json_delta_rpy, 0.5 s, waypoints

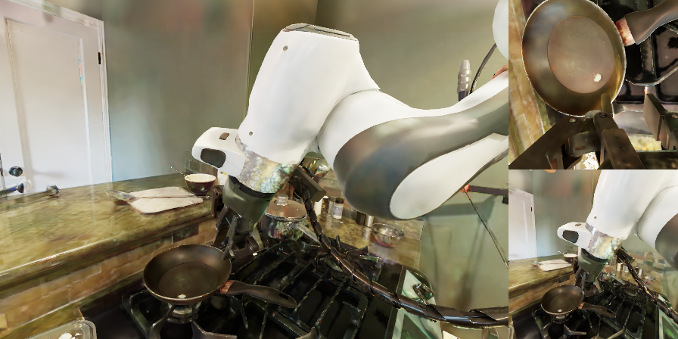R 467 252 229, 45 -7 -89, -88 13 -45, 31. Camera 205 491 439, 64 -75 -19, -75 -66 7

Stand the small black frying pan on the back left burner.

{"done": true}
